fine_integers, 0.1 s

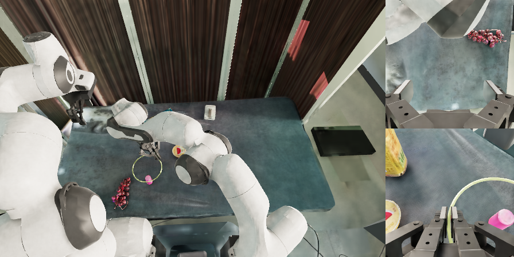R 408 183 114, -43 -49 -76, -76 65 1, 5. L 417 412 443, 0 0 -100, -100 -2 0, 85. Camera -113 -12 1111, 57 1 -82, 2 -100 -1
40751,18316,11422,10413,-22390,3738,468,41702,41201,44253,22420,-21938,22,8495

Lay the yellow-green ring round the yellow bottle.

39747,17703,11727,10370,-22067,3610,0,41686,41193,44238,22395,-21957,29,8497
